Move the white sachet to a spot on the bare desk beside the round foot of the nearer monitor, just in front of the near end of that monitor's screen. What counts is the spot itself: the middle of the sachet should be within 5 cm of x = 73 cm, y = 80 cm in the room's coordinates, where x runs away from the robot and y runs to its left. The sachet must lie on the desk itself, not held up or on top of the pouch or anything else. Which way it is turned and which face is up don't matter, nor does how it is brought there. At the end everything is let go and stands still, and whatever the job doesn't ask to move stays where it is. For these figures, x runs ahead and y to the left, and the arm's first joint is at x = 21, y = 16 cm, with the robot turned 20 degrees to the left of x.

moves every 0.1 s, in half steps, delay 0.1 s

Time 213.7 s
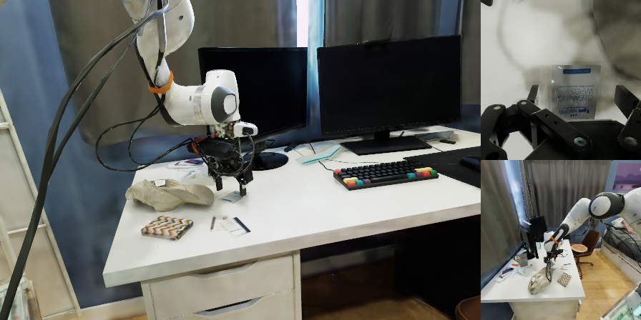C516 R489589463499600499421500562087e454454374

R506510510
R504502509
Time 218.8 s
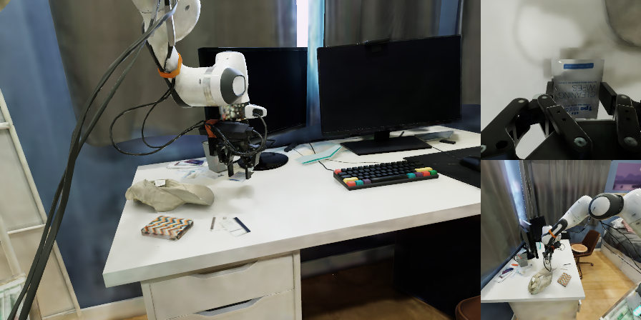C516 R497576472500600503411498545056e456455373

R544498563527418487490
R539510564528418492490
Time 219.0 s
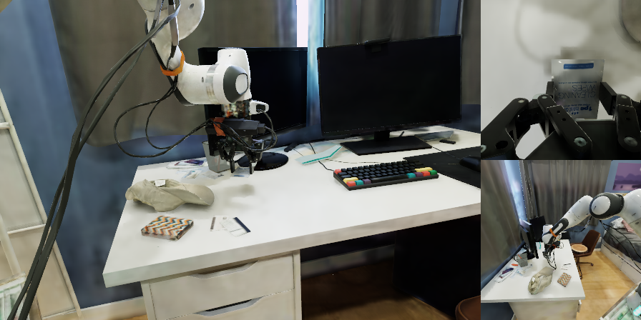C516 R499574475500600509404498527056e458455372

R535520567530418494490
R531528572531418497490
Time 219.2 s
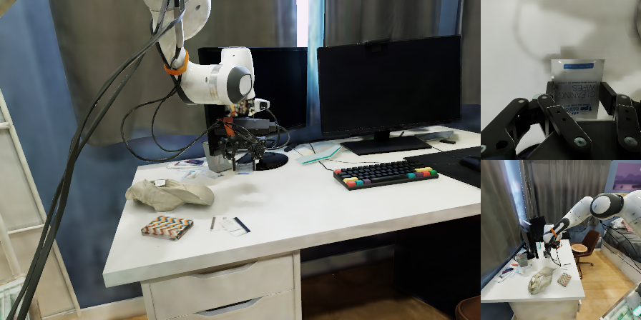C516 R500573478498599515400498506056e461456370

R531534576533418499490
R523542583534420503490
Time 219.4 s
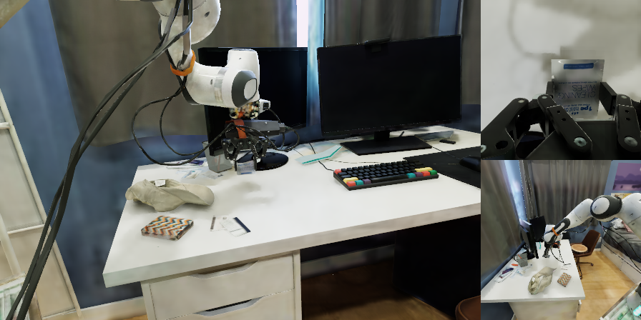C516 R501574481494598520401497485056e465459369

R518548588534420505490
R508558584525442506490
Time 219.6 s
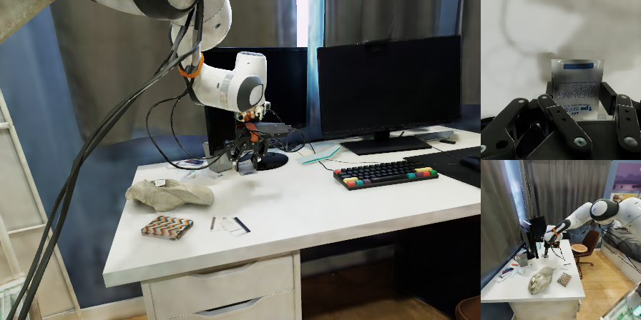C516 R501576485487596526407497464056e470464368

R502564578518464504490
R498562565510482500490
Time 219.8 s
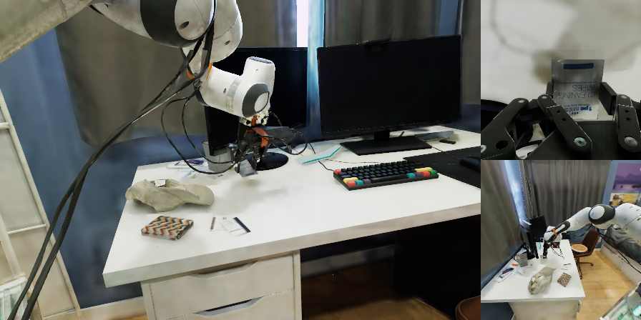C516 R500578490481594529413498450056e473471369

R494554554507492497490
R502540539503496497490
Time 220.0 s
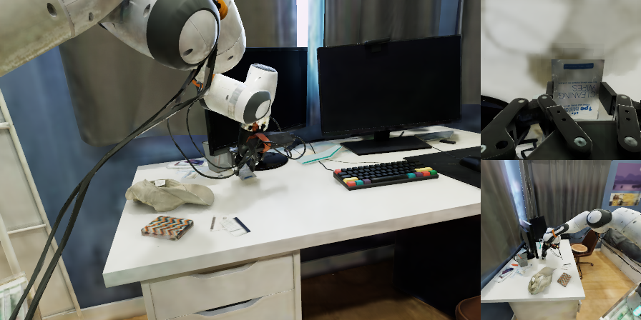C516 R498582494478593531416498446056e473476371

R509526526
R517518518
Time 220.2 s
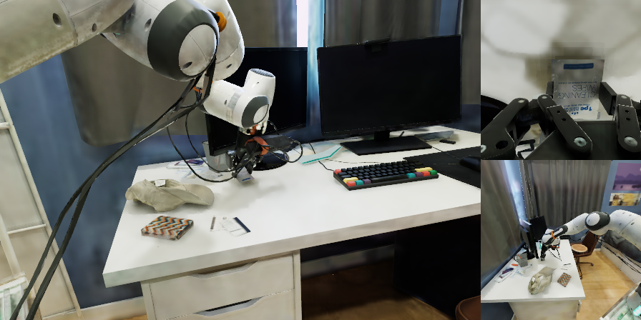C516 R497584496477592531416498445056e472479372

R522516511
R521518509499500494490
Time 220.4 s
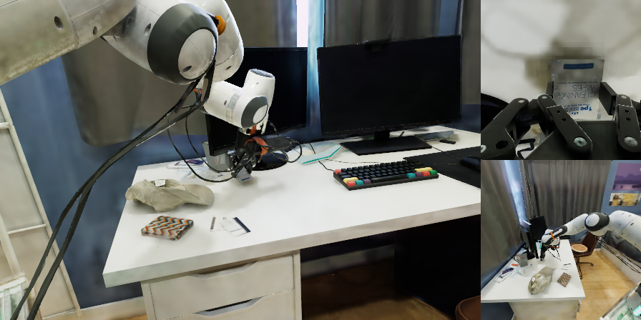C516 R497584497477592531416498445056e472480373

R519520508
R515518507
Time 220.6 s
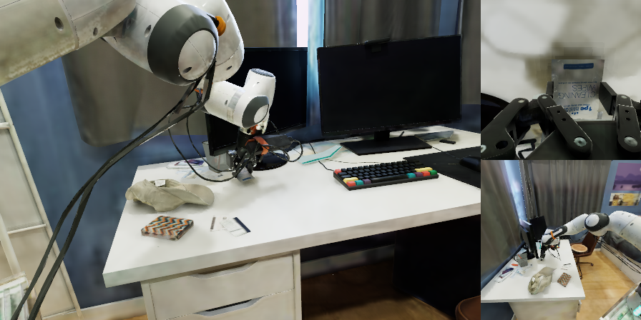C516 R497584497478592531417498445056e472481373

R510512508
R507504508
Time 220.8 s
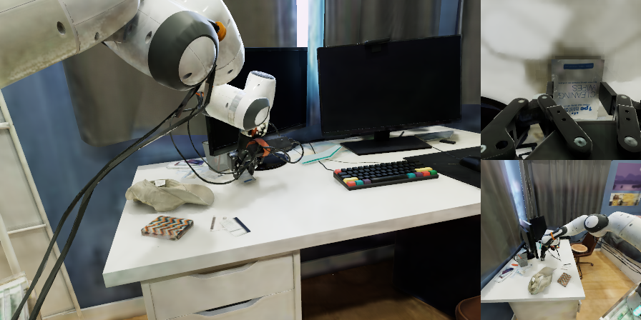C516 R498586497479593531417499444056e472482373

R505498505
R503494503
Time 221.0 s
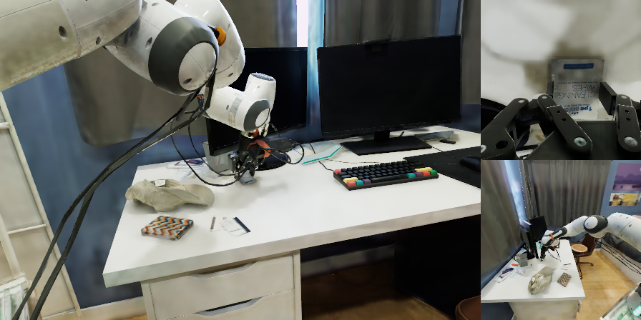C516 R499587498479593531417500444056e472484374

R500494498
R501496496
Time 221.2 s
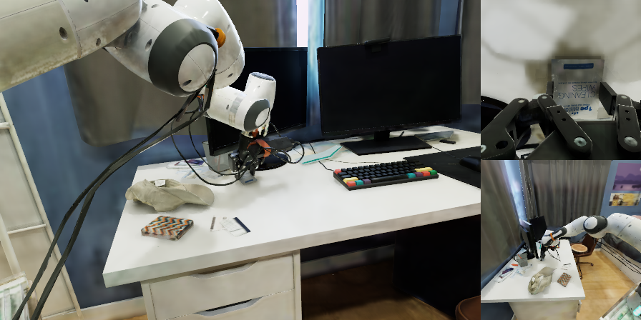C516 R499586498479593532417500445056e471484374

R499500494
R499500494
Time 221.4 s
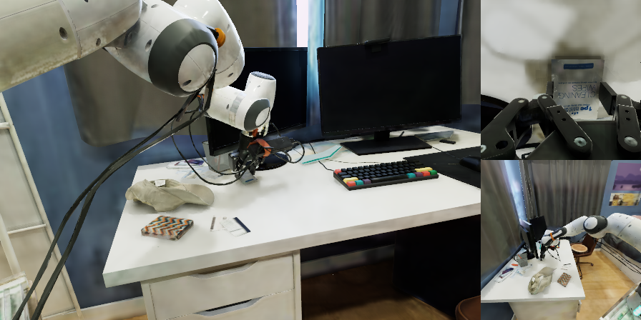C516 R499586498479593532417500445056e471484374

R499500494
R499500494
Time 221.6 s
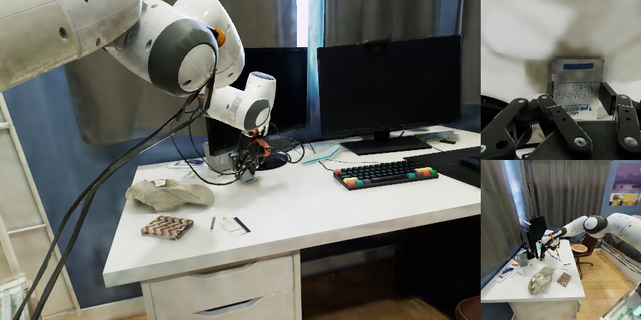C516 R499586498479593532416500445056e471484374

R499500494
R499500496
R499498496500500500531
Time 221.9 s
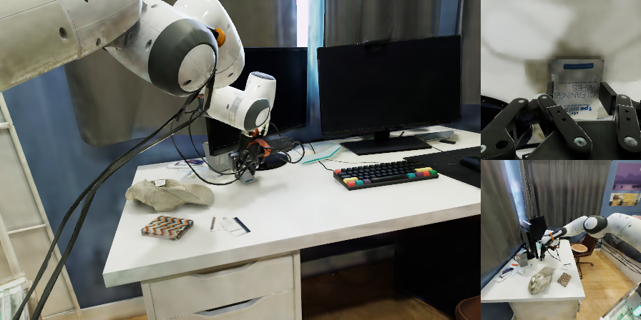C516 R499586498479593532416500445056e471484374

R499496496500500500531
R502480490500500500531
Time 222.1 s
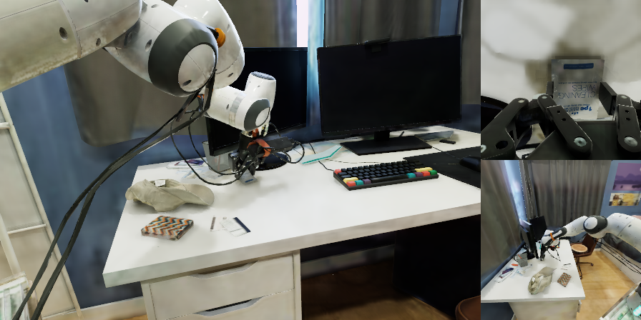C516 R499586498479593531416500445059e471484374

R507462485500500500525
R517432471500500500516
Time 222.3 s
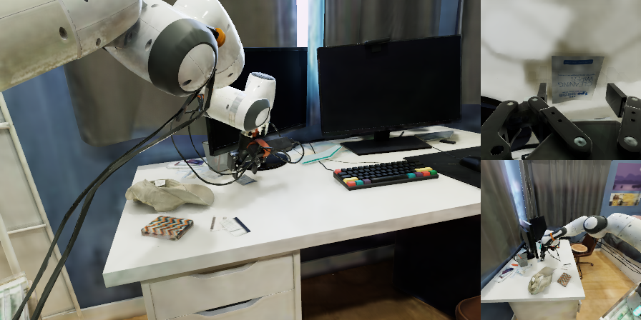C516 R499586498479593531416500445076e471484374

R524408456500500500507
R527402442
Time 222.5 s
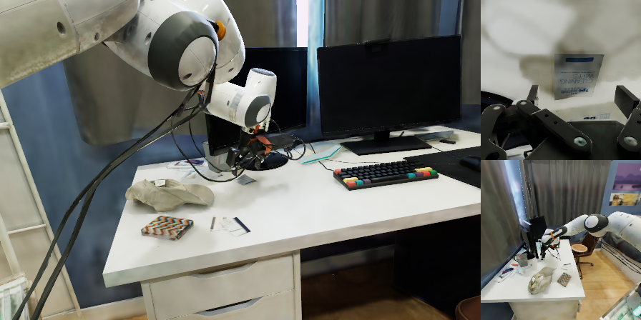C516 R501582497480593532416501445088e472481373

R524406436
R509434449
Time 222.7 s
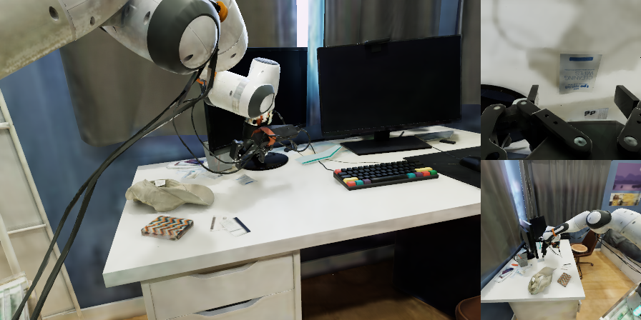C516 R505575494482593532416502446087e473475370

R493460466499498506500
R481482482501498506500
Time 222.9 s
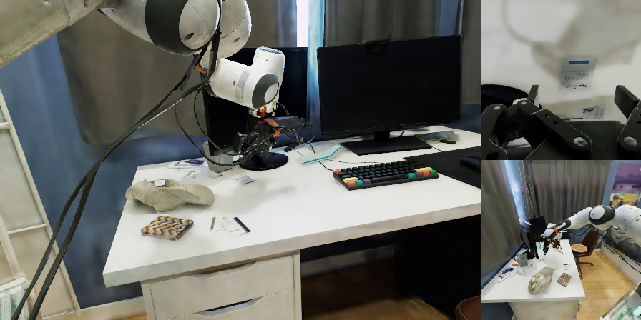C516 R508571490483594531416502446087e475470367

R475492494503498507500
R477492501503498507500
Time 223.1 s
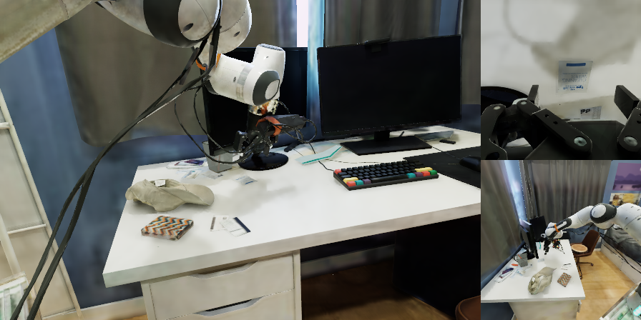C516 R507570489482594530416501446087e475469366

R483488502505500507500
R491486504505500505500
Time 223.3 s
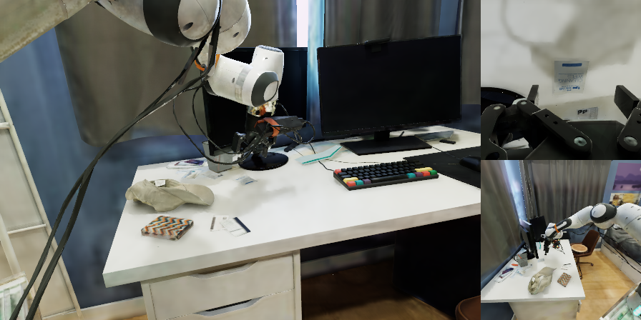C516 R506570489481594529416500446087e475468366

R496488501
R500492500
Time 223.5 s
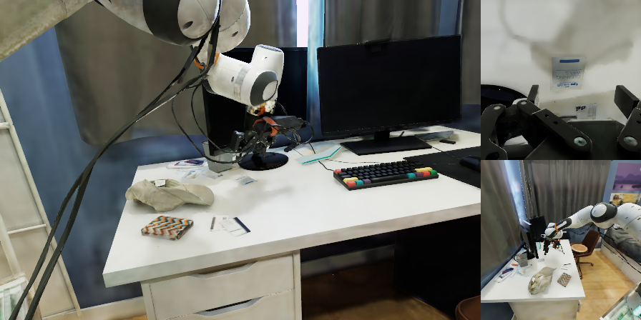C516 R505569489480593530416499446087e475468366

hold
hold
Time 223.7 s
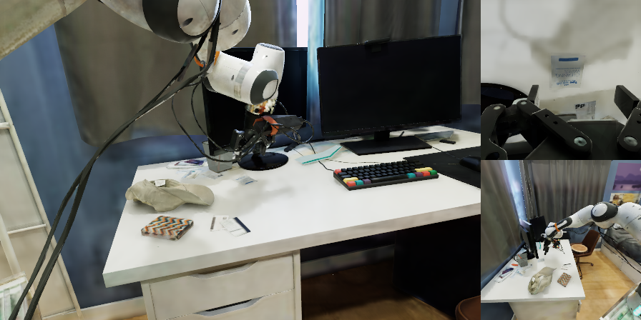C516 R505569488479593531416499446087e475467365

R501504504
R501504506
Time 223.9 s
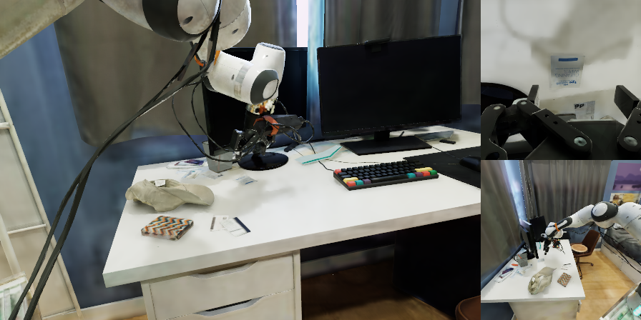C516 R505568488479593531416499446087e475467365

R501502504
R503502505
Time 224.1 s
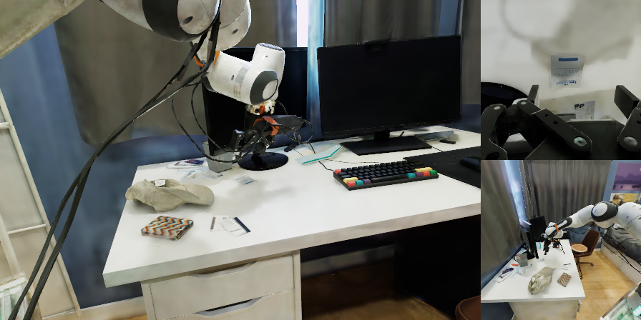C516 R505569488479593531416499445087e475467365

R501502504
R501502504
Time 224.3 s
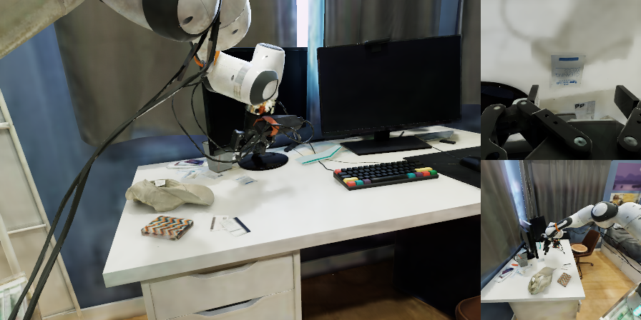C516 R505569489479593531416500445087e475467365

R502502502
R502502502
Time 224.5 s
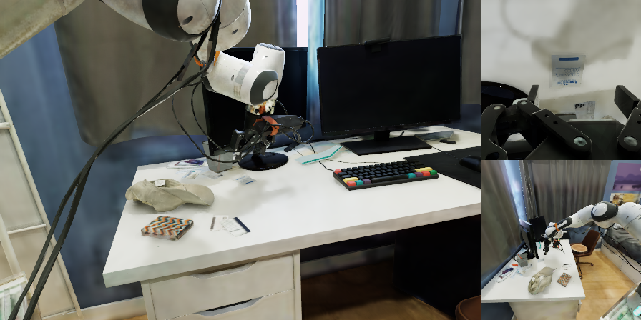C516 R505569489479593531416500445087e475467365

R502502502
R502502502
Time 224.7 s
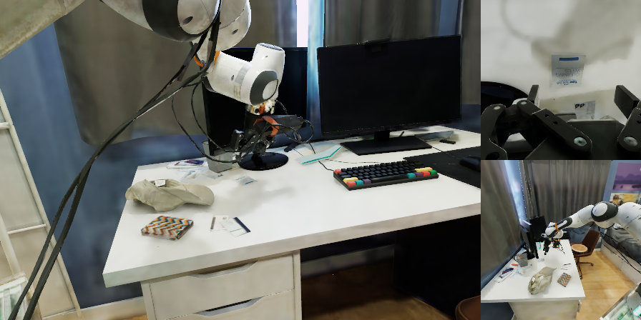C516 R505569489479593531416500445087e475467365

R502502502
R502502502
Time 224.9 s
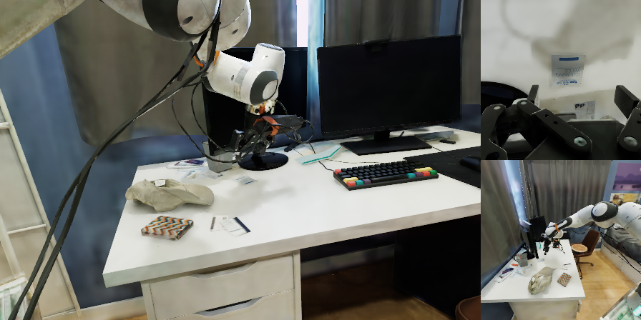C516 R505569489479593531416500445087e475467365

R502502502
R502502502
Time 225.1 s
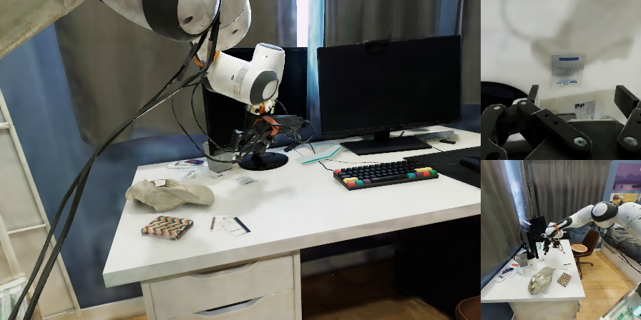C516 R505569489479593531416500445087e475467365

R502502502
R502502502
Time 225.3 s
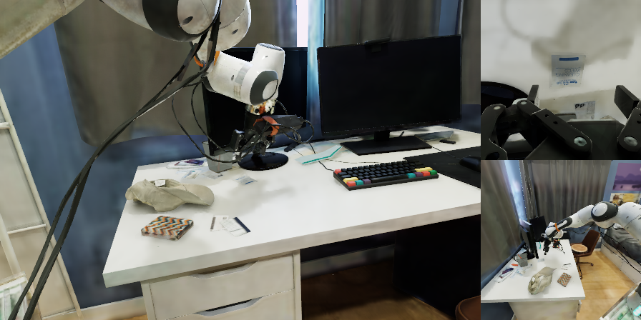C516 R505569489479593531416500445087e475467365

R502502502
R502502502
done
